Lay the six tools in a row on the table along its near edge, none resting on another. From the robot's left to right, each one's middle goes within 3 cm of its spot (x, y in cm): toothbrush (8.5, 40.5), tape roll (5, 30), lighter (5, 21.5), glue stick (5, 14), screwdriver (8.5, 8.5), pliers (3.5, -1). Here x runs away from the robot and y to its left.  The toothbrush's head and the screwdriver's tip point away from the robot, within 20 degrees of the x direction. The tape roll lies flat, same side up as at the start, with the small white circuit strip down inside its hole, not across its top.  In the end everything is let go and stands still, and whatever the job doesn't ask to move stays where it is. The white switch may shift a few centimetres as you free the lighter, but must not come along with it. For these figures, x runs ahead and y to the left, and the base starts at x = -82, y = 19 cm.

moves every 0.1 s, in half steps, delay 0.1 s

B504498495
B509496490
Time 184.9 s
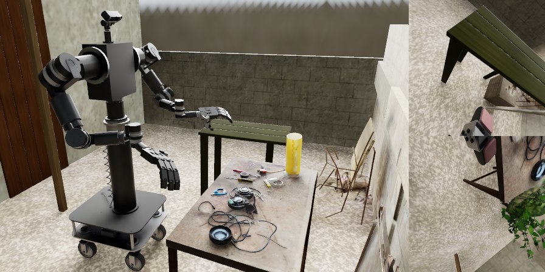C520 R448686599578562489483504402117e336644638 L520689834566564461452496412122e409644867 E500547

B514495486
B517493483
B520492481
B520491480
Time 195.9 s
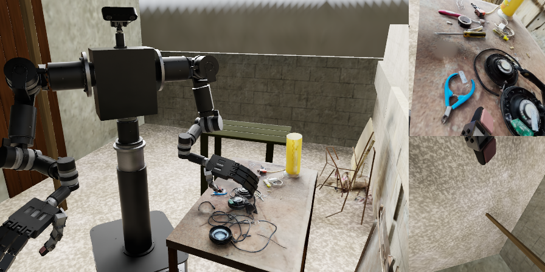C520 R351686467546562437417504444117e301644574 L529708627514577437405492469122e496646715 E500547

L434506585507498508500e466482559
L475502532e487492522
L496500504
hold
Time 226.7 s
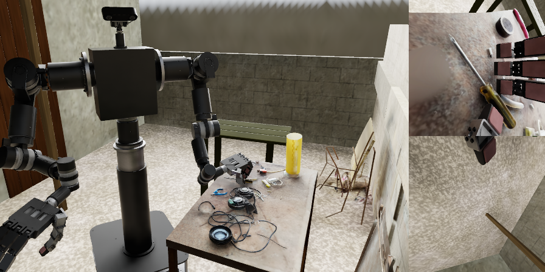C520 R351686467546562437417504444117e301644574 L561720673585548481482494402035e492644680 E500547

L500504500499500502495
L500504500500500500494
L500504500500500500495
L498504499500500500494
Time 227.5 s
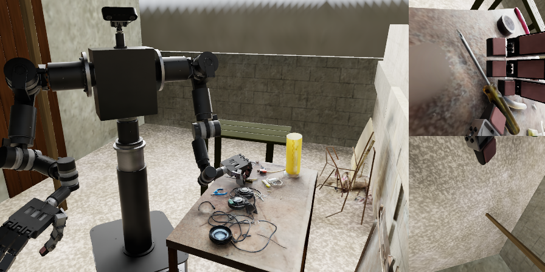C520 R351686467546562437417504444117e301644574 L561722673585548481482494402013e493644677 E500547

L498498499
L500496500
L500490500
L500484500
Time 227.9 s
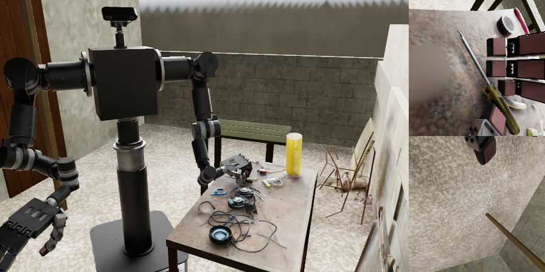C520 R351686467546562437417504444117e301644574 L561721673585549481482494402013e492644679 E500547

L501482503498506499500
L499478502498512499500
L498476504500522500500
L499476502500530500500
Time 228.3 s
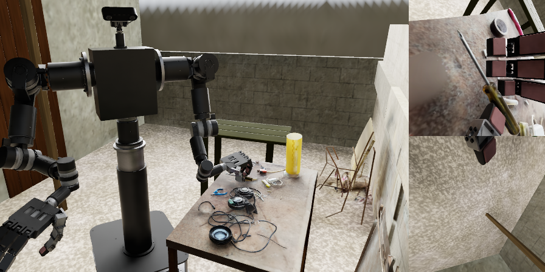C520 R351686467546562437417504444117e301644574 L561716673584549475474494404013e489645688 E500547

L497488505500516500500
L500498504
hold
hold
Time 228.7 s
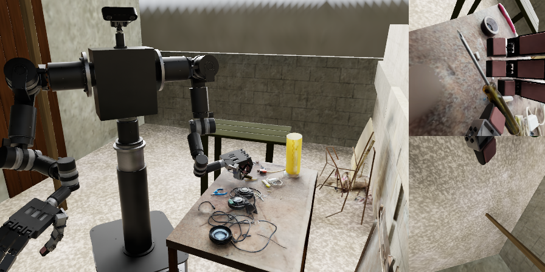C520 R351686466546562437417504444117e301644574 L561714674581549467465494406013e486646702 E500547

hold
L494496499499516502500
L487492496499532502500
L485496499499536502500
L487500500501536503500
L487500500501536503500
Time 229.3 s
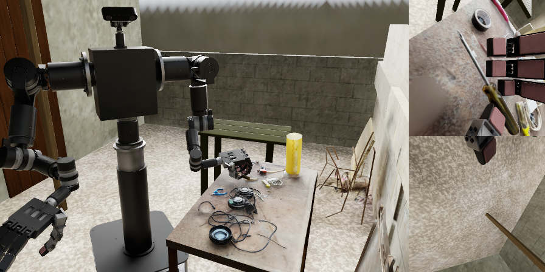C520 R351686467546562437417504444117e301644574 L559713671570549448444492417013e484644715 E500547

L487500498499536502500
L487500500501534503500
L487500500501534503500
L487500498501536503500
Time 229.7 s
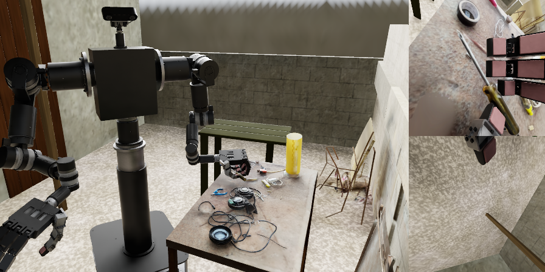C520 R351686467546562437417504444117e301644574 L556713670552550431424490436013e486640732 E500547

L487500498503536504500
L487500498501536503500
L488500501501536503500
L488500501502534501500
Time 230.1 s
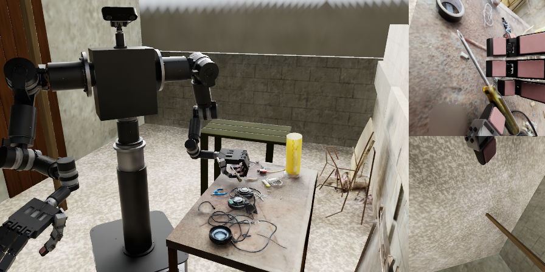C520 R351686467546562437417504444117e301644574 L553713669529552419409488460013e493635746 E500547

L487500498502534501500
L488500497504536502500
L490500497504536502500
L490500497502536501500
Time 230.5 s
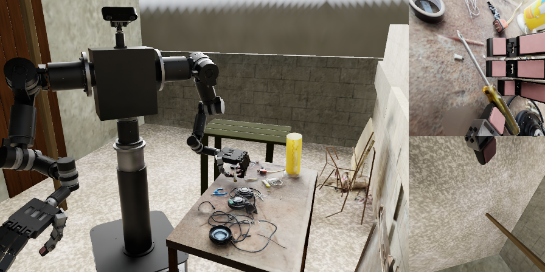C520 R351686467546562437417504444117e301644574 L550713668505553415402487486013e504628755 E500547

L489500499502536501500
L489500499504536502500
L490500497504536502500
L491500496502534501500
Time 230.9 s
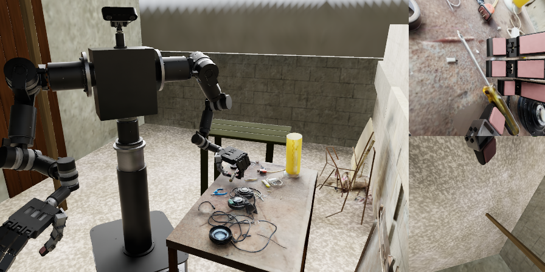C520 R351686467546562437417504444117e301644574 L547713667480554418402485514013e516622760 E500547

L491500496503534499500
L491500496503536499500
L491500496503536499500
L491500496504536500500
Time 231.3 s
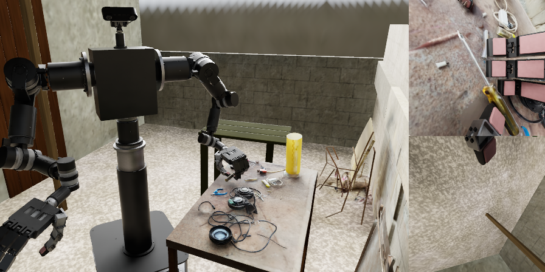C520 R351686467546562437417504444117e301644574 L544713666458554427410484540013e528618761 E500547

L491500496504536500500
L494500495503536499500e528490494
L492500494501536498500e520496492
L493500496502534496500
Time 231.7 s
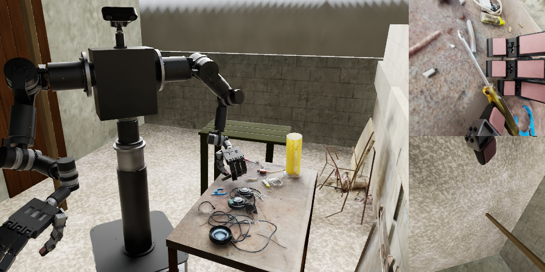C520 R351686467546562437417504444117e301644574 L541713665439555443425482563013e537614759 E500547

L491500496501534498500
L492500494498536499500
L490502493499536497500e516512477
L490504493501536498500e508516475
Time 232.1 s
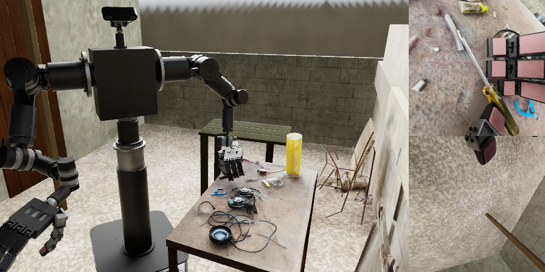C520 R351686467546562437417504444117e301644574 L538713663425556465448482583013e545615753 E500547

L492506494501534498500
L493512492499534497500
L491516491498536499500
L492516489498536499500e496542445
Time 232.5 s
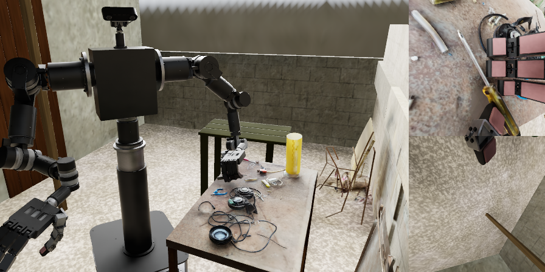C520 R351686466546562437417504444117e301644574 L536715663418556484469482593013e547618747 E500547

L491516491499534497500
L495516493501518498500
L501512494
L500512500
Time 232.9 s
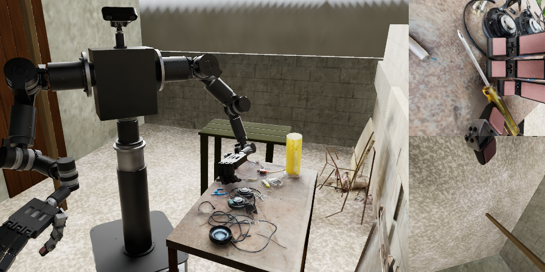C520 R351686467546562437417504444117e301644574 L535718661417556499487482598013e546626736 E500547

L500512500
L498510499
L498508499
L500506500
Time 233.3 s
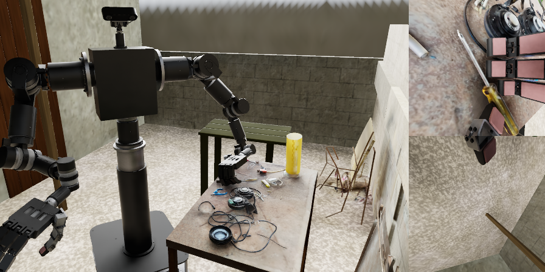C520 R351686467546562437417504444117e301644574 L534721661417556499487482597013e545628734 E500547

L500504500
L500500500500502500515
L500496500500502500515
L500494500500502500515
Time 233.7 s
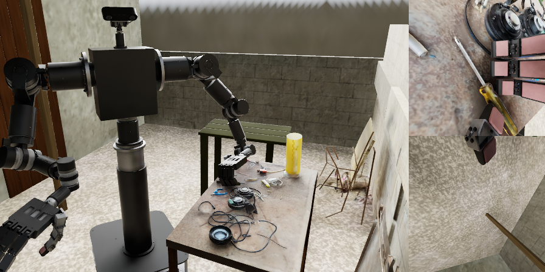C520 R351686467546562437417504444117e301644574 L534721661417556499487482598026e544628734 E500547

L499494502500502500511
L500494504
L500494504
L488496505500498500500
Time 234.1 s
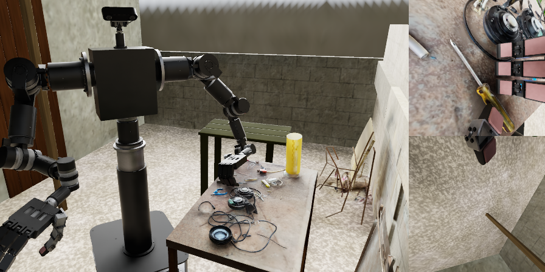C520 R351686467546562437417504444117e301644574 L534719662417556499487483598039e545627736 E500547

L477498506500494500500
L483498507
L483498507500494500500
L476500508500492500500
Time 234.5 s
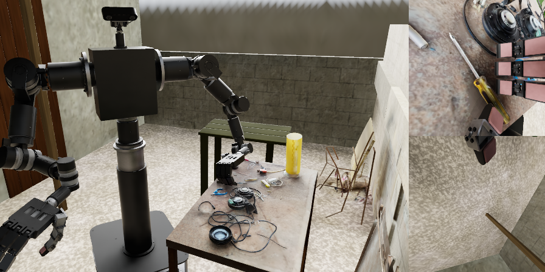C520 R351686467546562437417504444117e301644574 L531719663417556496484483597039e545625740 E500547

L480500508
L482500509500494500500
L477500511500492500500
L482500509
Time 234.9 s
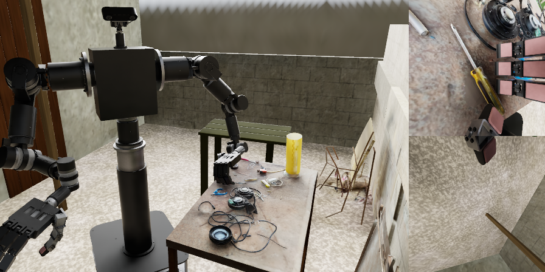C520 R351686467546562437417504444117e301644574 L526719664418556492479483596039e542623745 E500547

L486500511502496501500
L481500515500492500500
L484500519
L489502517
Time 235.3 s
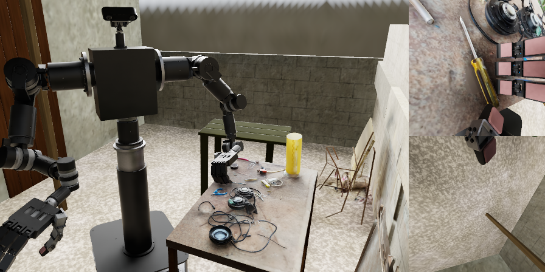C520 R351686467546562437417504444117e301644574 L523719667418556488475483595039e540622749 E500547

L496498509
L498492504
L500486500
L500482500
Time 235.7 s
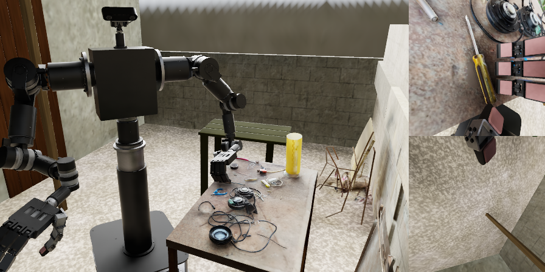C520 R351686467546562437417504444117e301644574 L522717668418556488474483595039e540620751 E500547

L499476502
L501472503
L529458501498492486540e525448535
L552446499495484473540e527428549
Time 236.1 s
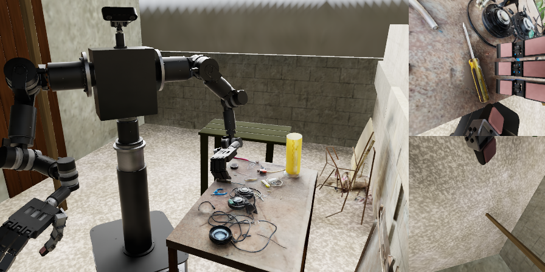C520 R351686467546562437417504444117e301644574 L524711668420558487473484595054e542615755 E500547

L527468504498490486520
L504494506501498498509
hold
hold
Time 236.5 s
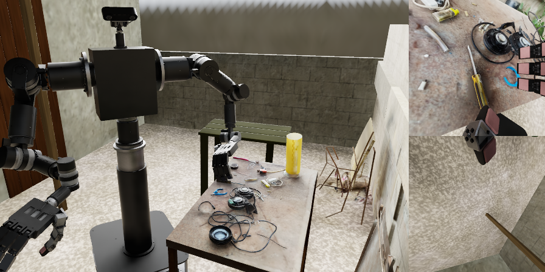C520 R351686466546562437417504444117e301644574 L529706668427565481466488593088e545608760 E500547

hold
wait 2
L503498484494496499500e490512497
L518494451480480499500e465538490
L538488423465460498500e433566483
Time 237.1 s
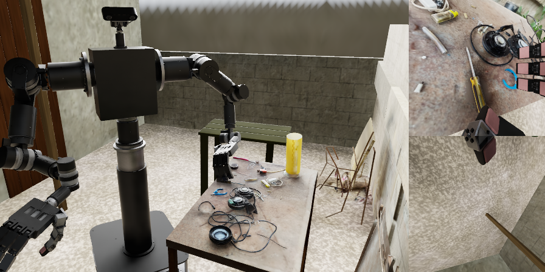C520 R351686466546562437417504444117e301644574 L530705665428565475462493592088e542610759 E500547

L556486423460444496500e403582475
L570492452462430495500e381582470
L572502498470422494500e372572466
L558516535478426494500e379554465
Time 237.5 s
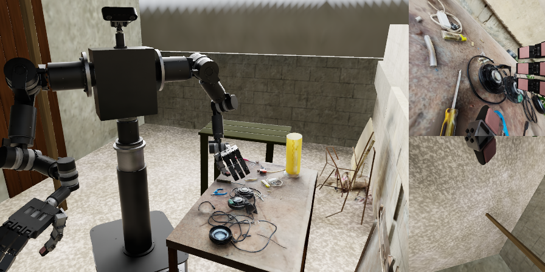C520 R351686467546562437417504444117e301644574 L545703653455554429425520563088e522626754 E500547

L535522555489438495500e400538469
L515518543496462498500e437518483
L503508517499488502500e478504496
hold
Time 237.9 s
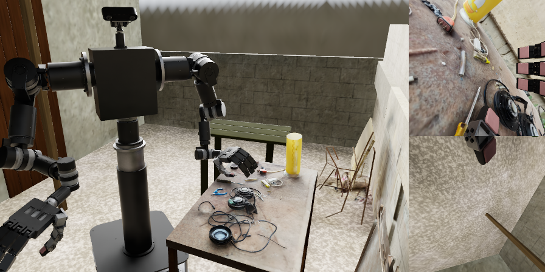C520 R351686466546562437417504444117e301644574 L552706661487549414408526529088e504633748 E500547

hold
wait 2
L505500498500494500500e495502497
L521500495500480500500e478506491
L537500494502462501500e458510481
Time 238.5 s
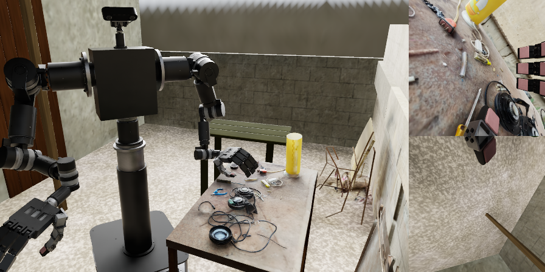C520 R351686466546562437417504444117e301644574 L554706661492549413407527524088e501634747 E500547

L548504501504448506500e442512474
L548510515505440512500e432512466
L540514531508436515500e426510461
L529520541510438521500e423506458
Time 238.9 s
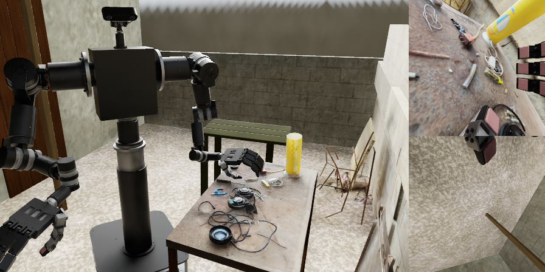C520 R351686466546562437417504444117e301644574 L564708664525554420404522485088e489636741 E500547

L518522549513444524500e425500458
L506520552510454525500e434496463
L497516547507464521500e444494468
L494512539505474516500e460494473
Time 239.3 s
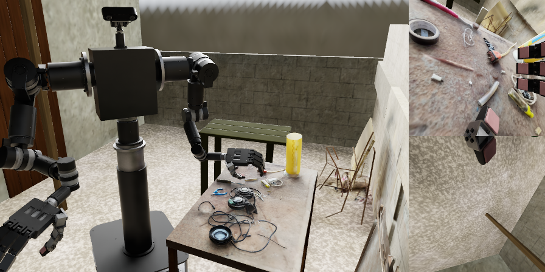C520 R351686466546562437417504444117e301644574 L568713675542568440414509450088e474636733 E500547

L496508522502484510500e477496484
L498502508501494503500e492500494
hold
hold
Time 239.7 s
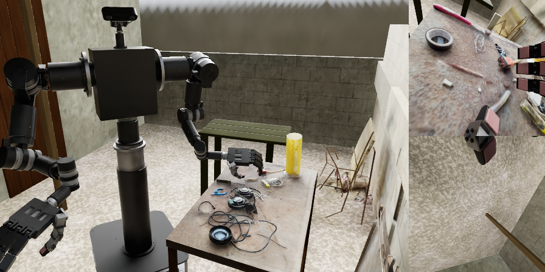C520 R351686466546562437417504444117e301644574 L567714679544571445419505441088e469636730 E500547

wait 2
L501506498
L500512496499500502500
L499512497
L500512500
L501514498
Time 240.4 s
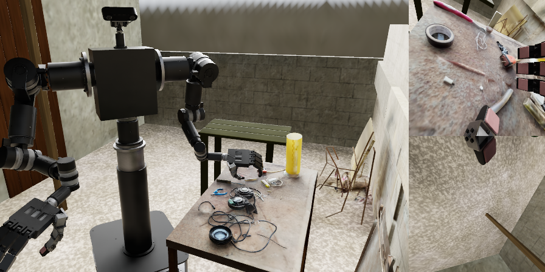C520 R351686466546562437417504444117e301644574 L567716679544571445419504441088e470636729 E500547

L501516498
L500512500
L502508501
L502506501
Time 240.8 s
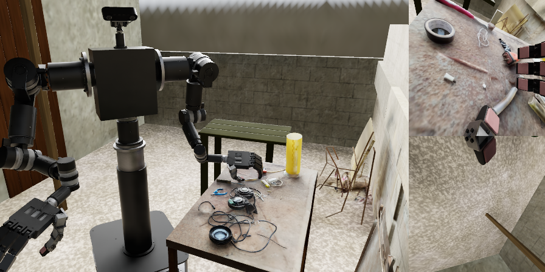C520 R351686466546562437417504444117e301644574 L567719679544571445419505441088e472637727 E500547

L500504500
L499502497500500500493
L499500497500500500493
L500502500500500500496
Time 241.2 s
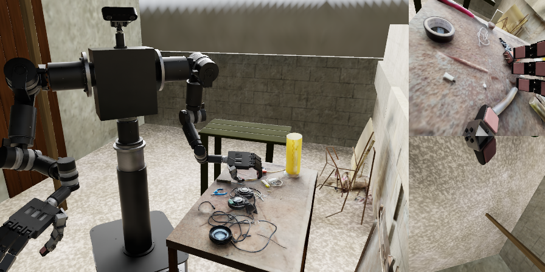C520 R351686466546562437417504444117e301644574 L567720678544571445419505441081e472638727 E500547

L500502500500500500495
L500502500500500500495
L500502500500500500495
hold
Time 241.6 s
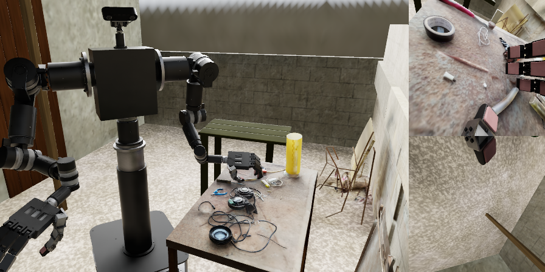C520 R351686466546562437417504444117e301644574 L567720678544571445419505441070e472638727 E500547

hold
L500498500
L500494500
L499488502
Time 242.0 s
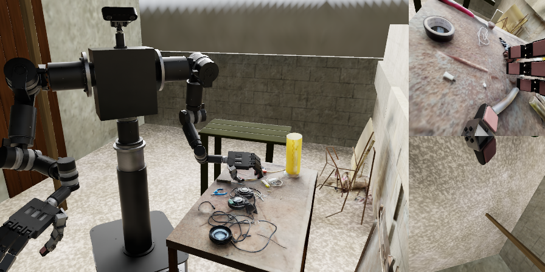C520 R351686466546562437417504444117e301644574 L567720678544571445419505441070e472638727 E500547

L500484500
L500478500
L499472502
L474458507501516498500
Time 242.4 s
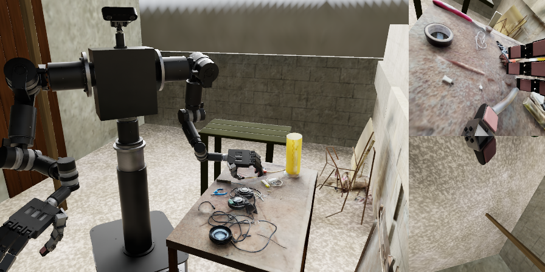C520 R351686466546562437417504444117e301644574 L567714678544571445419505441070e469635731 E500547

L448446510504530497500
L466472510504518500500
L493496505
hold
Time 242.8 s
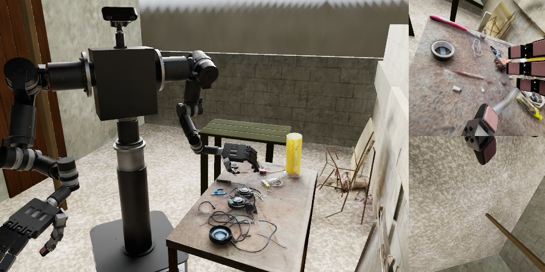C520 R351686466546562437417504444117e301644574 L561708680537572441412506453070e466630740 E500547

hold
hold
L467516508500502500500e493496505
L392544525499510502500e478482518
L340550535499518502500e467474526
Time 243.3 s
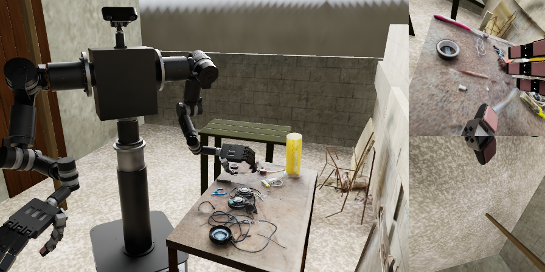C520 R351686466546562437417504444117e301644574 L554711681535571440411506454070e465629741 E500547

L370530528499518502500e474478521
L446510509500508500500e489490508
L492502503
hold
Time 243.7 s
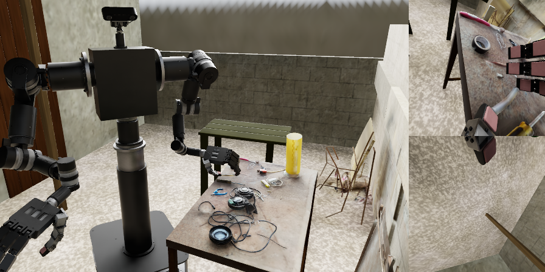C520 R351686466546562437417504444117e301644574 L533716686530571436408505462070e461625745 E500547

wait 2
L503506495499508502500
L505512489499514502500
L505512494500508500500
L501512498
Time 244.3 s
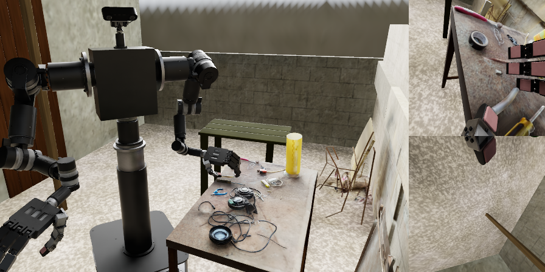C520 R351686466546562437417504444117e301644574 L534718684525571434406504468070e463626746 E500547

L500510500
L500508500
L500506500
L501504498
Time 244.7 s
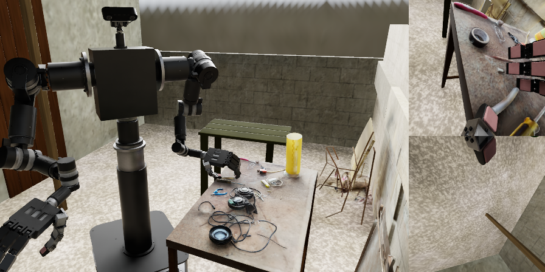C520 R351686466546562437417504444117e301644574 L534720684525571434405504468070e464627745 E500547

L501502498500500500507
L500500500500500500507
L500498500500500500512
L499498502500500500512
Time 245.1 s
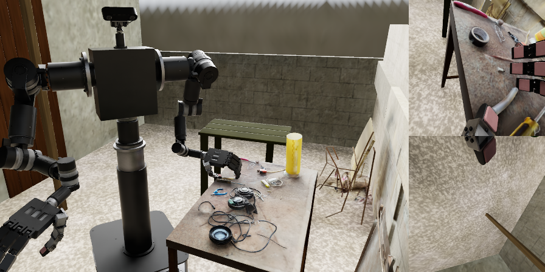C520 R351686466546562437417504444117e301644574 L534720684525571434405504468081e465627745 E500547

L497500501
L496500500
L498494499
L500490500
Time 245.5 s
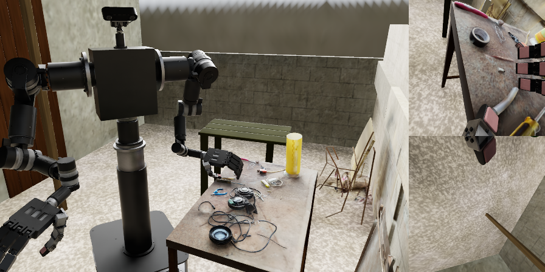C520 R351686466546562437417504444117e301644574 L534720684525571434405504468088e464627745 E500547

L500486500
L500482500
L500476500
L500472500
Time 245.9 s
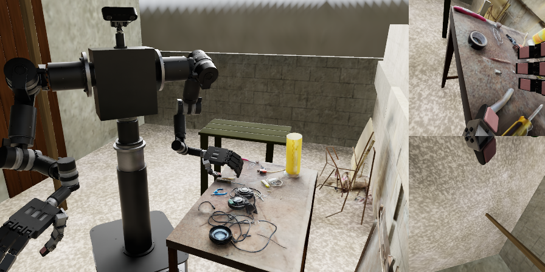C520 R351686466546562437417504444117e301644574 L534716684525571434405504468088e464625748 E500547

L515460496498514495500
L530452493496530489500
L550450489497534487500
L563450484499534488500
